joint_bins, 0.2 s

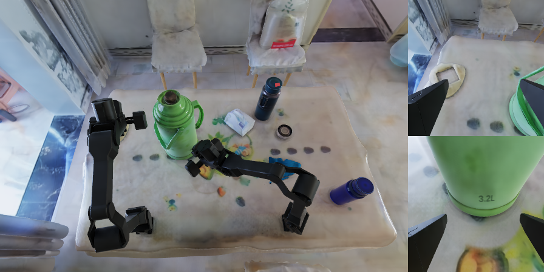R joints 56 105 60 1 8 8, 286 84 82, 52 53 -68, 71 -70 0, 86. L joints 8 70 74 -44 -1 1, 352 354 286, 75 13 -65, 14 -99 -3, 86. Camera -105 45 976, 47 1 -88, -1 -100 -1

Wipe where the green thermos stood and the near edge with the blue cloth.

119 125 127 118 128 139 254 128 128 128 128 128 128 255
